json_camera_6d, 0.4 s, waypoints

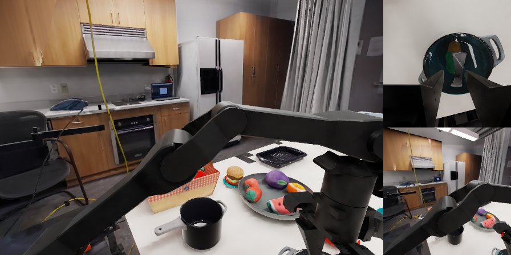R 227 241 324, -1 96 28, 13 28 -95, 33. Camera 429, -4 -96 -26
{"arm": {"position": [0.227, 0.241, 0.324], "rotation": [0.992, -0.022, 0.124, 0.125, 0.276, -0.953], "gripper": 0.033}}

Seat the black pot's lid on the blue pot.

{"arm": {"position": [0.226, 0.217, 0.318], "rotation": [0.993, -0.028, 0.113, 0.117, 0.269, -0.956], "gripper": 0.034}}
